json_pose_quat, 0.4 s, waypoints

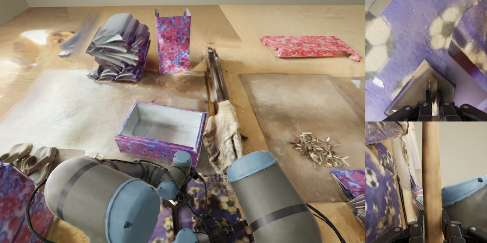R 141 -216 148, 33 -94 0, -17 -5 98, 28. L 289 61 28, -16 5 -98, -69 -72 8, 11. Camera -80 52 1005, 68 -2 -73, -3 -100 0
{"right": {"position": [0.141, -0.216, 0.148], "rotation": [0.686, 0.703, 0.057, 0.179], "gripper": 0.028}, "left": {"position": [0.289, 0.061, 0.028], "rotation": [0.006, 0.922, -0.377, -0.087], "gripper": 0.011}}

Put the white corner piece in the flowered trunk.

{"right": {"rotation": [0.686, 0.703, 0.054, 0.178], "gripper": 0.000}, "left": {"position": [0.291, 0.061, 0.039], "rotation": [0.004, 0.922, -0.377, -0.088], "gripper": 0.000}}
